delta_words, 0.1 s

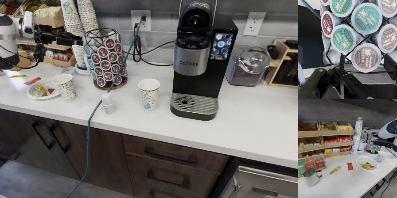R -319 227 737, 87 34 37, -39 0 92, 67. Camera 473, -2 62 79, 100 3 0

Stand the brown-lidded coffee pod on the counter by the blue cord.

R right 4 down 2 away 8 ccw 2 open 1
